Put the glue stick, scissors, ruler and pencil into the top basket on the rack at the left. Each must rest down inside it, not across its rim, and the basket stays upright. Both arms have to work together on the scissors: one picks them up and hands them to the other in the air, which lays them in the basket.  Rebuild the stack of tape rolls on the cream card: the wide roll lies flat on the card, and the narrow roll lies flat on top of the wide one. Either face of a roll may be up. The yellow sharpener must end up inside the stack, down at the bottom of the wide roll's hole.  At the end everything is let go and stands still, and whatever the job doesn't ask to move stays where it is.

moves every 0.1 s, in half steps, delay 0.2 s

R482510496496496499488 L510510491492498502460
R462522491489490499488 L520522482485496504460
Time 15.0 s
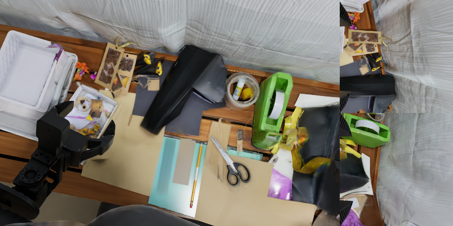C579 R607697268507560579600497493095e555648151 L462697291536558573589501455095e410629173

R423546483478480496489e546476469 L549538466471490508460e508538529
R394562477469470494494e562472469 L568558451458486513464e531564546
R370572471464464495500 L590562443452490513480
R369570473465466495500 L593562446449486512489
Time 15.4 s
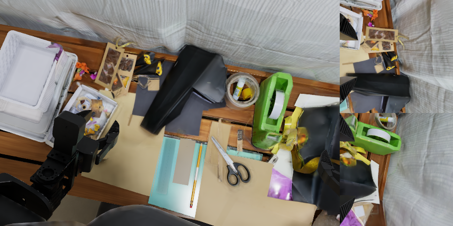C579 R598703266502569572600494503083e559646149 L466706284526573563592500461055e414633176

R367568476465466495500 L596564447449484512500
R370568477465466495500 L593568446450484514500
R372566479467464494500 L579586439443486519500e544568633
R371570477465464495500 L585600430432484523500e547562651
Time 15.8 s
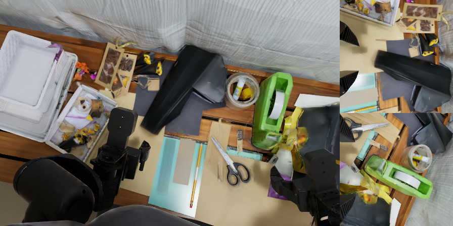C579 R569720259490587548595494531082e569646153 L484720271513593534596496473040e432650190

R397586480472472495500 L571616440441486520500e536548635
R425596489481478497500 L549630452457492518500e528532613
R464584491489490499500 L516596481482500511500
R489562499 L503556495
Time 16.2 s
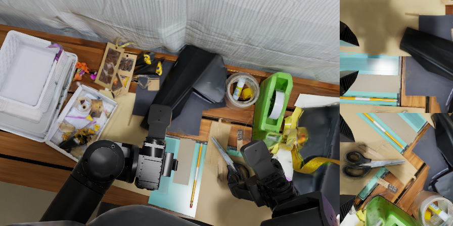C579 R548737255485595527587500550082e572651165 L497740260502600502598499483040e437658208

R499534498 L501526502
R501512498 L498508501e485502514
L501500502e484500510
L497502503
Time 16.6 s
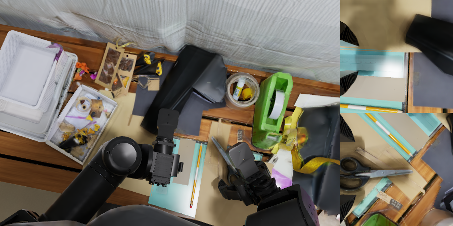C579 R547745254485596525586500551082e570653168 L498747259501600499598499482040e438659214

hold
hold
hold
hold
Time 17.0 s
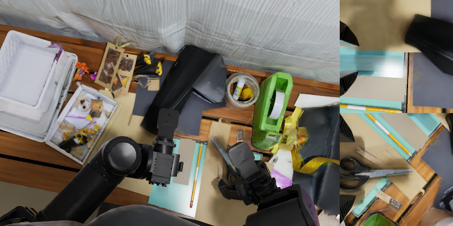C579 R547745254485596525586500551082e570653168 L498748259500600500598500482040e437659216

L502504501
L505510505
L507510504
L509510504e482502532
L511510503e477502537
L500512506
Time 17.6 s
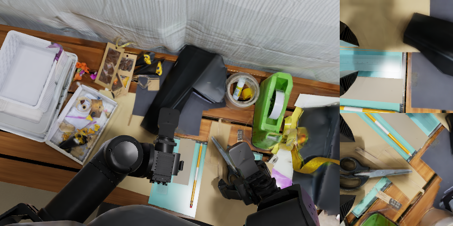C579 R547745254485596525586500551082e570653168 L499749260500600499598499482040e437659218

L505512503
L507514502
L507510502e488500526
L506508500e483498529
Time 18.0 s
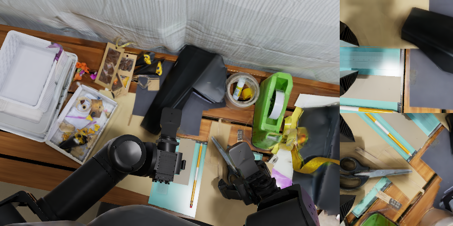C579 R547745254485596525586500551082e570653168 L499752261500600500598500482040e435660223

L497514503
L500510500
L500506500
L502506499e490498517
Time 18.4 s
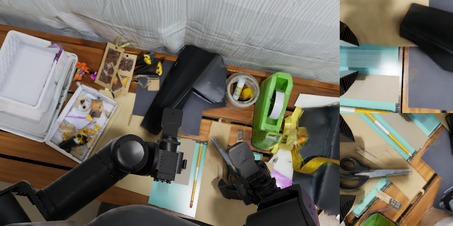C579 R547745254485596525586500551082e570653168 L500754261500600500598500482040e433659227

L502508499e487498522
L498508501
L500508500
L500508500
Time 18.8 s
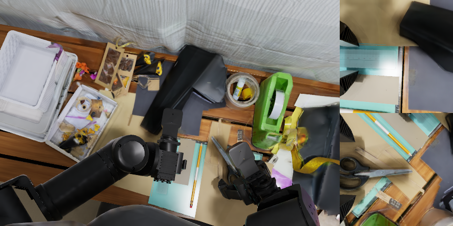C579 R547745254485596525586500551082e570653168 L500755261500600500598500482040e432659229

L500508500
L500500500
L500500500
L500498500
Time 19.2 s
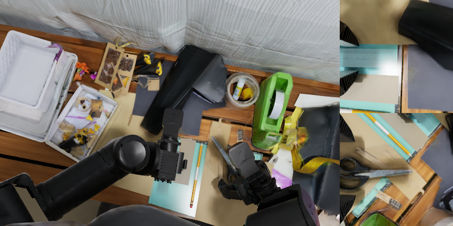C579 R547745254485596525586500551082e570653168 L501756261500600500598500482040e433659230

hold
hold
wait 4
R504512501 L501500498499500498479
R511524501 L499500498499500498479
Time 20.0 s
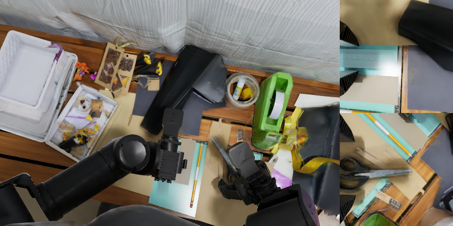C579 R547745254485596525586500551082e570653168 L500756261500600500598500482040e433659230

R513540501499502498500 L498500499500500500484
R511546501 L496502499501500502490
R504542499 L496482499500500500490e483496513
R504534499 L498462501500500500490e475496513
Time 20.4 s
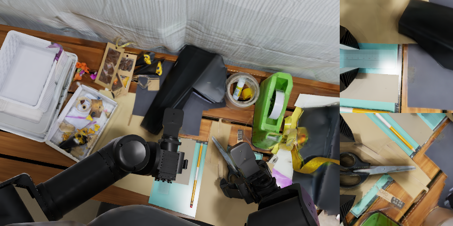C579 R549752255485595526586499551082e570654169 L501755261501600500598499482030e432659230

R500518500498502501470 L488428516
R499504498498502501470 L480400524501498498490
R498498501500500500475 L442408545502488499490
R494502493499500502485 L419422559502482499490
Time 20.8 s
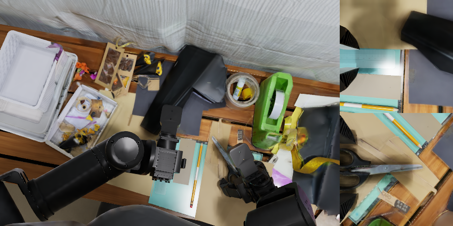C579 R550756256486596526587499550068e568654171 L497742263500600499598500483030e425658231

R494484493499502504485 L398434569502480499490
R496464493498502507485 L399438573504480499490
R491430505496506509490 L394446574502480501490
R485408512497508513490 L393448572502480499490e410444537
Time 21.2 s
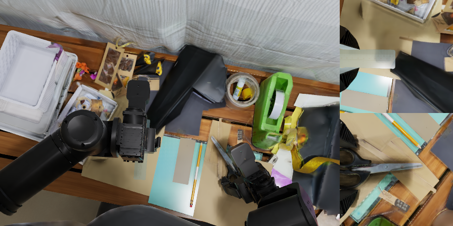C579 R549753254484596525587502549068e569654170 L479728275500600499600500496030e410652233

R470416520497514528490 L388458578502480501490e409434545
R468436519491522538490 L386464578502482501490
R457442526488530547490 L389474580502484499490
R442438538485534554490 L383482579501484502490
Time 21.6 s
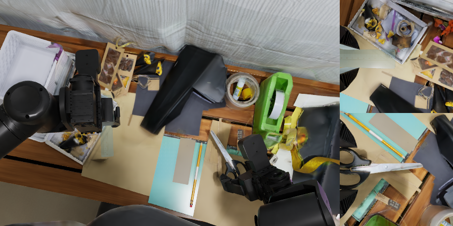C579 R544738256468592521589522539068e568654171 L457719289501600499600499510030e395641239

R439438541484536556490 L380490578501484502490e449430541
R439440541485536558490 L383494579502484501490e455432541
R438444538485536558490 L377494583501484504490
R436444538485536558490 L385496579501484502490
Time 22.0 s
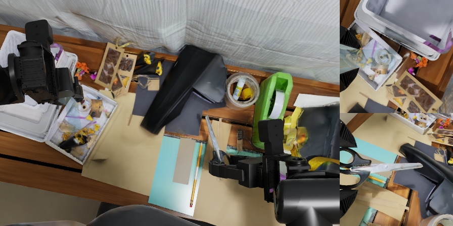C579 R530725263438575523579560513068e560657177 L434717305501600500598499520030e385630245

R435442536485536558490e461504523 L385494581502484501490
R437442536482536557490e479502508 L390494577502484499490
R438438538478540564490 L417494560500488500490
R430430540476542571490 L446496539501492502490
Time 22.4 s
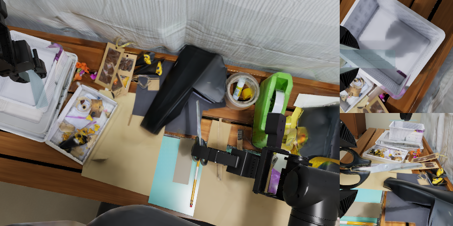C579 R517714269421551533551585492068e552659182 L411717320501600500595499530030e383623252

R430430542476542573490 L480498520
R427428545477544575490 L496498507
R443452528476534558490
R458476511483520538490
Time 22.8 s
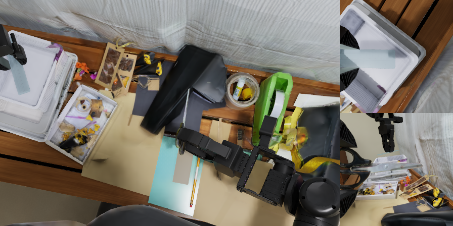C579 R504701277415520549508596475068e550658181 L404716325500600500594500533030e384622256

R480492503493508514490
R492498500
hold
hold
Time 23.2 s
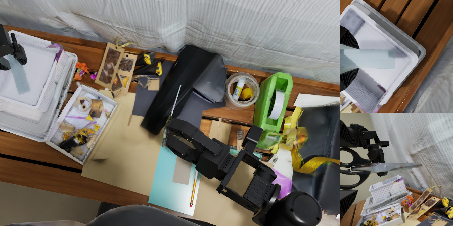C579 R499698279418511556490594467068e548658178 L404716325500600500594500533030e384622256

hold
L502516499
L502530499
L503564497
L502590499
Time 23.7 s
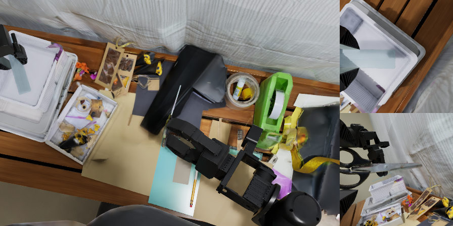C579 R499698279418510556490594467068e548658178 L404719325500600501594500533030e386624257

L505588497
L504570499
L501550502
L502538499
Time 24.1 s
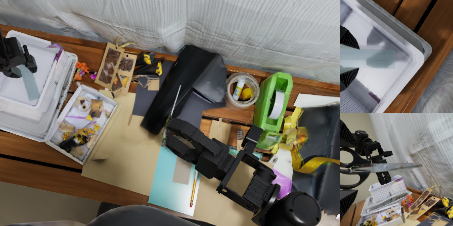C579 R499698279418511556490594467068e548658178 L404734325500600500594500533030e392629259

L501518502500500500514
L501504502500500500512
L499500502500500500509
hold
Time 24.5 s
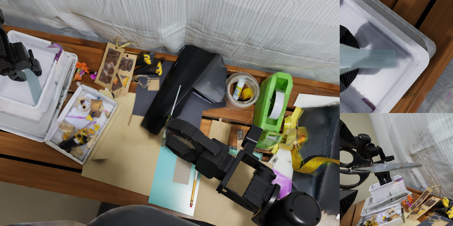C579 R499698279418510556490594467068e548658178 L405740325500600500594500533037e395631262

L500478500
L502458499
L496412501
L498380499
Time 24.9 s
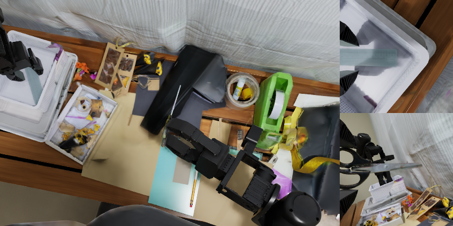C579 R499698279418510556490594467068e548658178 L405736325501600500594499533040e393629260

L514390496502502493500
L534416487502502485500e467476470
L572448466498504463500e479494468
L603466458499504442500
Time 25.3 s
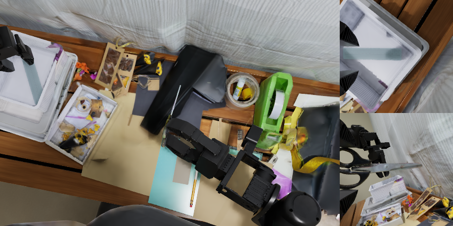C579 R499698279418510556490594467068e548658178 L409715323507600500594494533040e385624255

L616478448497502435500
L626482443496502433500
L628486443496502433500
L626486445496502433500
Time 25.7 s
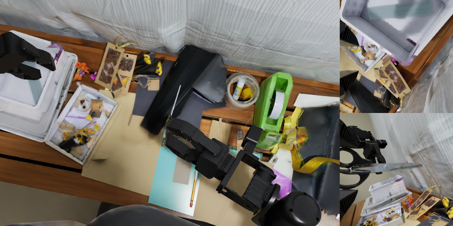C579 R499698279418510556490594467068e548658178 L434708314551586498582452531040e385627249

L628484445496502433500
L630480451496502433500e548550495
L631478454496500431500e552546502
L631480448496502433500
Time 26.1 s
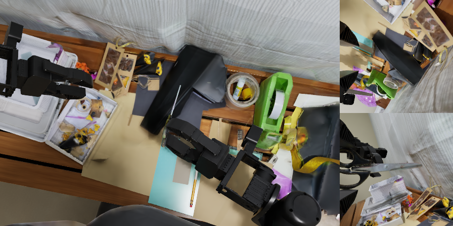C579 R499698279418510556490594467068e548658178 L458705303583556495554422531040e392637245

L638488450495504443500
L641490462498502455500
L627498480500500477500e551528505
L610506485e540520504
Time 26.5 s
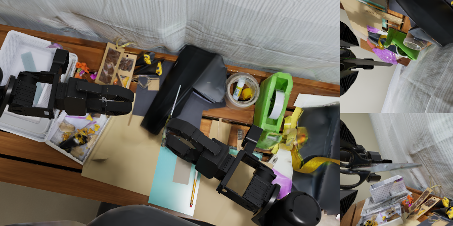C579 R499698279418510556490594467068e548658178 L489701293599511494512406532040e405647245

L575508492
L556502493
L525502501502500499460
L509500502500500500460
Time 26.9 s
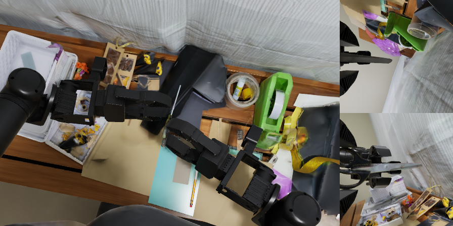C579 R499698279418510556490594467068e548658178 L506703291599509493510406533040e412651246

L501500502500500500470
L501498502500500500485e491494506
L501498502500500500485e491494506
L501498502500500500485
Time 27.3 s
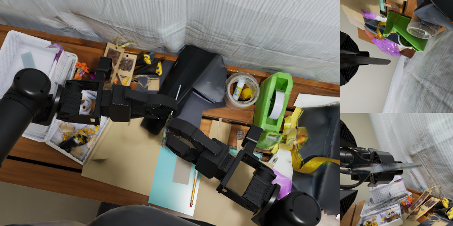C579 R499698279418510556490594467068e548658178 L507703291599509493510406533016e414651246

hold
hold
R499500498500500500517
R501500498500500500517
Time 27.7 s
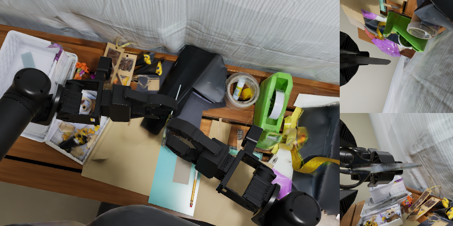C579 R499698279418510556490594467068e549658178 L507703291599509493511406533016e413651246

R501500498500500500515e519500493
R502500499500500500507e519500495
R514498492 L475500500
R531494485 L455498502
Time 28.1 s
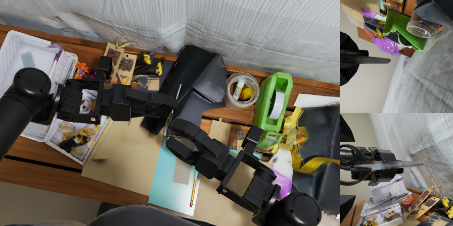C579 R499698278417511555490594467085e550658177 L507703291599508493510406533015e412650246

R550502486500500492460 L409504514503498518490
R556506493502498485460e572492483 L379508526504496532490e412452490
R565514518505492464460e589490501 L359512544509492549490e400436483
R568530531503486443462 L362518548510492561490
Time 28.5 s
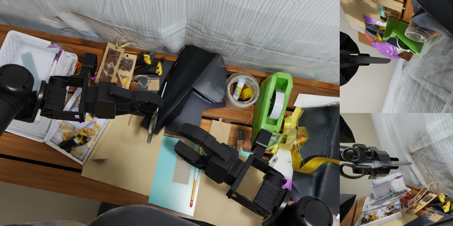C579 R507699276418514555495594467063e556657177 L491702295598519495519407531015e403645245

R574522551507484440477 L362514550511490563490
R579528553506484438486e569490550 L363514552511490563490
R579528555506484436495e566486553 L364514549511492563490
R576530552506484436500 L364514549511492563490
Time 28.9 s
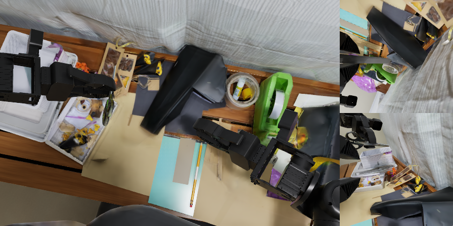C579 R520706282424544548533589470028e568656180 L466705305583556504553420527015e387633243

R574528552506484436500 L365512551511490563490
R574528552506484436500 L365512551511490563490
R572528553506482436500 L365512551509490564490
R574530551506482436500 L363512553509490564490
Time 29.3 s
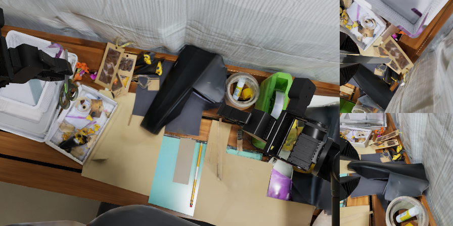C579 R537714293448574542574564478026e578654192 L437708317548587514582450527015e378621243

R562532547505484443500 L379518549510492561490
R550536540502486446500 L394526545512492559490
R531546537501492467500 L435560528505496534490
R512554536501496487500 L466592513501498510490
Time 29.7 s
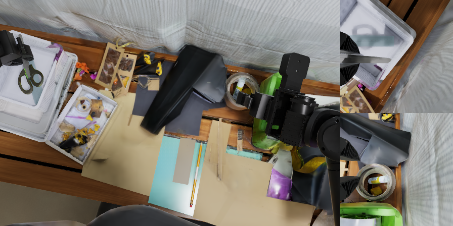C579 R553721303482590541596525489026e581651204 L409712328502597523595491531015e377617246

R508556523 L482608503
R499544519 L496606499
R498524509 L501582498
R501510502 L501558496
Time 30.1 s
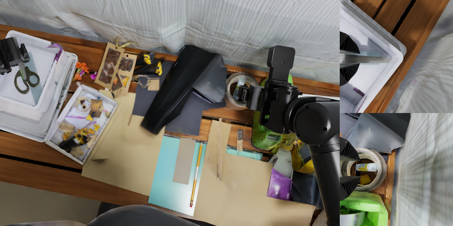C579 R555731310491591540599514492026e579650212 L402732331492596526595500532015e384627249

L498528499
L499510498
hold
hold
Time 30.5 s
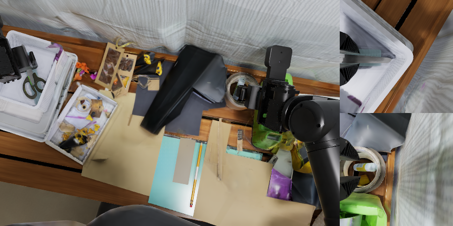C579 R555732310491591540599514492026e579650213 L403739331492597525595500532015e389632250

L497504497
L497504497
hold
hold
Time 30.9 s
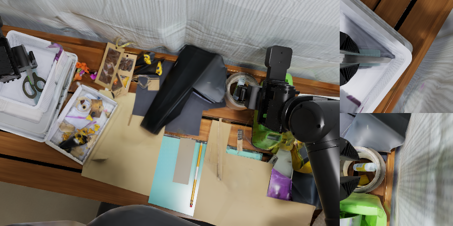C579 R555733310491591540599514492026e579649213 L402739331492596525595500533015e389632250

hold
R498512507501500502500 L499500498500500500514
R493524514 L499500498500500500514
R493530514 L500500500500500500512
R493528514 L501498502500500500505
R497526511
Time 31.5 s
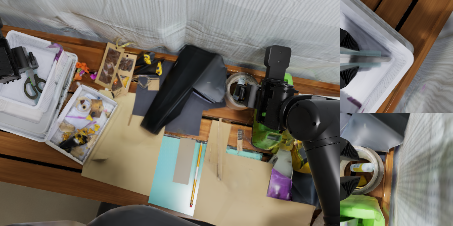C579 R555736312489591541599515492026e578649215 L402739330492597525595500533025e389632250

R497526511
R497526511
R499524511
R500514506e503494510
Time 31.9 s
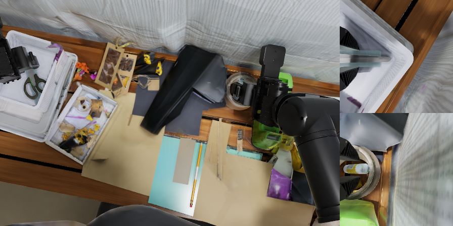C579 R554741315489591541599515492026e576648219 L402739331492597525595500533027e389632250

R500504500e507496502
R504500499502500499482 L500478500
R500500500502500499482 L500458500
R498500499500500500487 L498416501
